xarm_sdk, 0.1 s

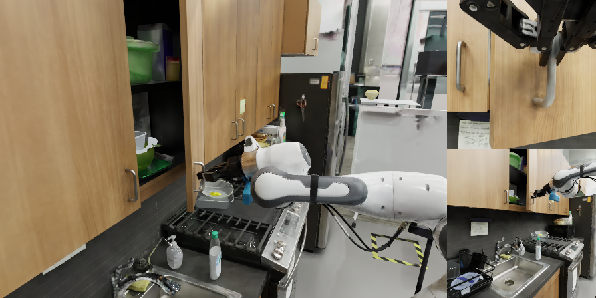R 539 -177 610, 94 2 -34, 2 -100 0, 11. Camera 79 577 951, 43 -86 -28, -89 -45 0
arm.set_servo_cartesian([539.2, -176.6, 610.2, 179.4, -70.4, 1.9])
arm.set_gripper_position(102)

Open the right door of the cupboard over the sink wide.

arm.set_servo_cartesian([490.8, -208.0, 608.3, 179.5, -69.8, 4.8])
arm.set_gripper_position(0)
